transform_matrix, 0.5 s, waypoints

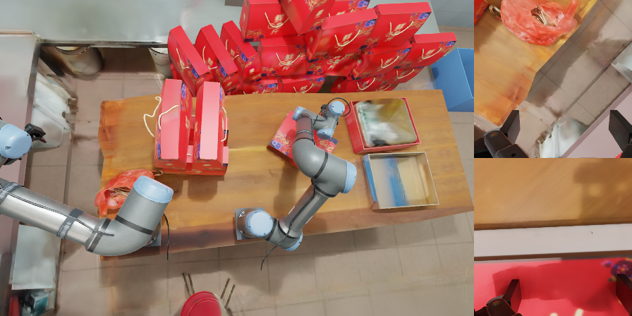R 531 -700 129, 1 -1 -100, -58 -82 0, 88. L 305 568 575, 0 0 -100, -65 76 0, 88. Camera 13 -13 1515, 24 -15 -96, -6 -99 13
right matrix: 0.817 -0.576 0.006 0.531 -0.576 -0.817 -0.005 -0.700 0.008 0.000 -1.000 0.129; gripper: 0.088
left matrix: -0.759 -0.651 0.000 0.305 -0.651 0.759 0.001 0.568 -0.001 0.000 -1.000 0.575; gripper: 0.088

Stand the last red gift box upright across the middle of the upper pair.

right matrix: 0.818 -0.576 0.004 0.533 -0.576 -0.818 -0.002 -0.701 0.004 -0.001 -1.000 0.125
left matrix: -0.758 -0.652 0.000 0.305 -0.652 0.758 0.001 0.568 -0.001 0.001 -1.000 0.575
